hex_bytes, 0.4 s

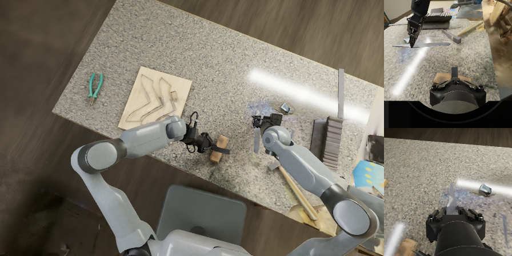R 306 1299 372, -1 86 51, 99 8 -12, 33. L 120 1324 235, 69 70 -15, -21 0 -98, 0. Camera 1372, 0 97 24, 100 0 0

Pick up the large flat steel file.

7695DD7BE8868A790EFFF800800800800800800FFF
